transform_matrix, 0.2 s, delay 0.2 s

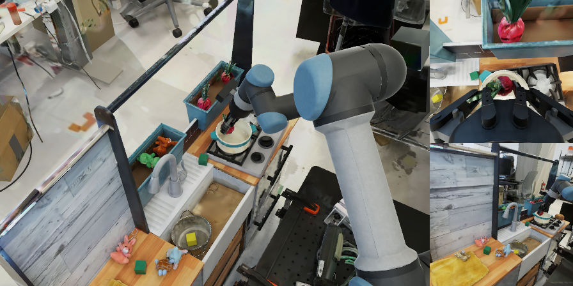R 707 -307 223, 36 1 -93, 1 -100 0, 43. Camera 214 539 1269, 35 -55 -76, -84 -54 0
matrix: 0.934 0.014 0.358 0.707 0.011 -1.000 0.009 -0.307 0.358 -0.004 -0.934 0.223; gripper: 0.043

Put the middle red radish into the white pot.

matrix: 0.933 0.012 0.358 0.707 0.010 -1.000 0.009 -0.307 0.358 -0.005 -0.934 0.192; gripper: 0.031
